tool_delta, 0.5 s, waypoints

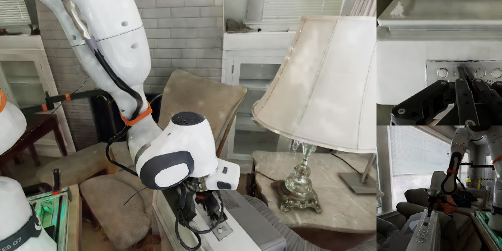R 60 524 426, 19 98 6, -44 3 90, 0. Camera 793, -1 46 89, 100 2 0

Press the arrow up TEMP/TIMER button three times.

R500516473499500498499
